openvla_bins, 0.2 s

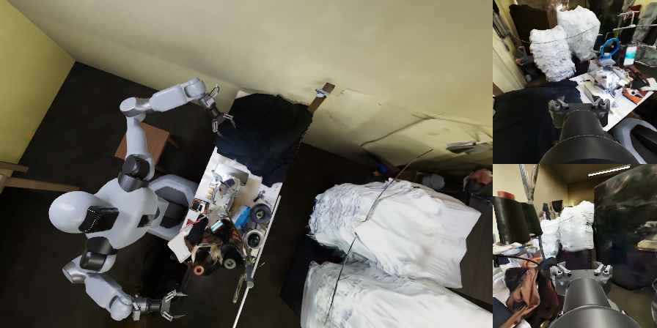R -299 703 1199, 95 14 27, -10 98 -16, 90. L -94 -173 1347, 53 72 45, -76 64 -13, 90. Camera 1549, 0 -18 -98

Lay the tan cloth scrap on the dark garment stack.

128 128 128 128 128 128 255 126 137 124 131 128 136 184
